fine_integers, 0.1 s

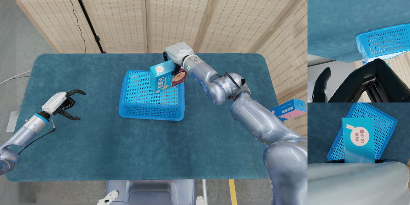R 610 -79 261, -10 29 -95, 91 41 3, 47, tips -7 94 119, -21 134 141, -24 80 87, -36 83 68, -53 81 63. L 477 312 148, 1 -85 -53, 98 -11 19, 101, tips 5 65 139, 17 157 140, 23 76 89, 35 81 71, 51 82 61. Camera 220 -12 840, 38 0 -93, 2 -100 1
60968,-7915,26095,-15604,-24254,-2738,4709,-725,9392,11877,-2113,13411,14075,-2385,7987,8662,-3553,8261,6800,-5292,8131,6322,47695,31212,14836,17397,13959,-7692,10137,548,6495,13881,1675,15659,14043,2300,7554,8875,3478,8132,7108,5069,8168,6097

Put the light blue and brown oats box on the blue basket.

60828,-5557,25788,-15280,-24647,-2717,0,-727,9385,11887,-2113,13425,14076,-2384,7988,8659,-3553,8262,6800,-5292,8131,6322,47688,31193,14848,17403,13954,-7698,10500,546,6542,13866,1681,15621,14053,2300,7554,8875,3478,8132,7108,5069,8168,6097
